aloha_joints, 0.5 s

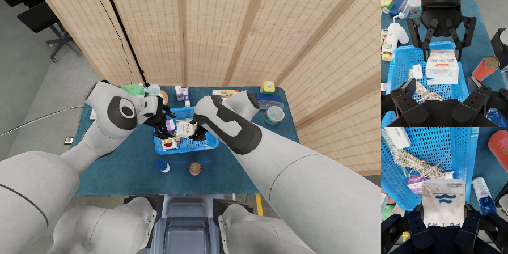R joints 4 -12 19 -149 57 134 22, 387 7 218, -3 58 -82, -100 -6 0, 59. L joints -4 -24 -2 -154 -51 125 67, 383 85 271, 4 -64 -77, -100 -6 0, 85. Camera 134 -1 871, 38 2 -92, 6 -100 1
[-0.073, -0.422, -0.032, -2.685, -0.895, 2.174, 1.177, 1.00, 0.070, -0.206, 0.326, -2.593, 0.991, 2.346, 0.379, 0.69]

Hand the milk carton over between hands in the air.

[-0.070, -0.435, -0.036, -2.689, -0.898, 2.172, 1.172, 1.00, 0.065, -0.192, 0.326, -2.585, 0.990, 2.341, 0.372, 0.23]
